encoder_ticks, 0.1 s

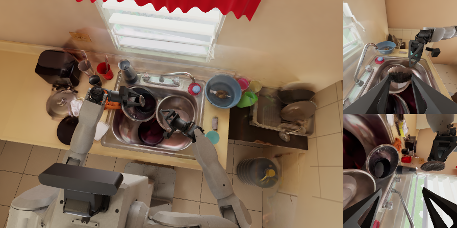R joints 5 -48 17 120 41 29 27, 467 -119 328, 42 83 -36, 22 29 93, 89. L joints 11 17 -10 -109 4 32 77, 510 16 407, 6 -96 -26, -100 -7 2, 44. Camera 198 -197 1304, 28 4 -96, 14 -99 0
2100,1498,2242,3410,2510,2380,2358,89,2179,2243,1929,808,2092,2411,2925,44

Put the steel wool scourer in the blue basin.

2007,1547,2285,3360,2506,2476,2329,90,2179,2243,1929,808,2092,2411,2925,37
